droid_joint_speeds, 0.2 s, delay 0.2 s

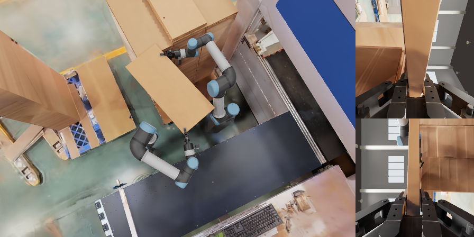R joints -274 -87 95 -8 -42 -90, 19 -52 433, -97 22 0, 0 0 -100, 18. L joints -237 -66 69 -3 23 90, -637 42 428, -32 -95 0, -1 0 100, 17. Camera 196 -194 1941, -18 8 -98, 42 91 0

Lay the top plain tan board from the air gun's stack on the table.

[-0.04, 0.05, -0.12, 0.07, -0.04, 0.00, 0.99, 0.01, -0.09, 0.07, 0.02, 0.01, 0.00, 1.00]
